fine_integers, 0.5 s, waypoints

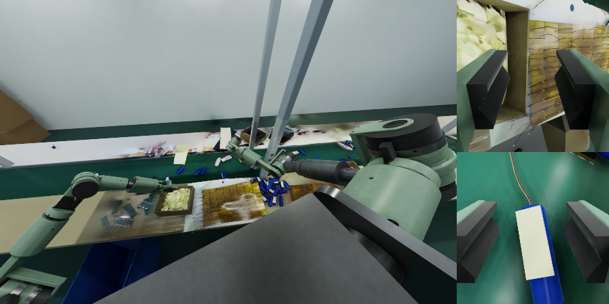R 610 -470 6, -4 -65 -76, -99 -9 12, 45. L 540 118 179, 5 -66 -75, -22 -73 64, 32. Base. Head -24 45. Camera 101 -23 811, 65 -28 -71, -40 -92 0
60970,-46965,645,18992,-16619,5704,4487,54033,11796,17914,24055,-2473,1611,3201,0,0,0,-4169,7843

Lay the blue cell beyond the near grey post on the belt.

59481,-44698,558,21547,-14696,7273,3885,54097,11819,17939,24060,-2457,1625,3396,-2,-1,-6,-4133,7840
